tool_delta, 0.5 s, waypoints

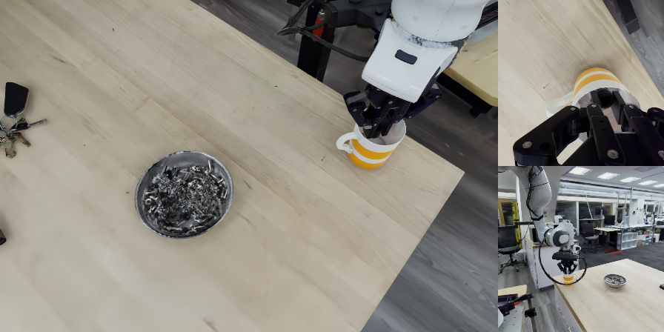R 195 485 315, 2 100 -1, 98 -2 17, 21. Camera 548, -1 89 46, 100 1 0

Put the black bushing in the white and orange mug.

R499498504502501501479
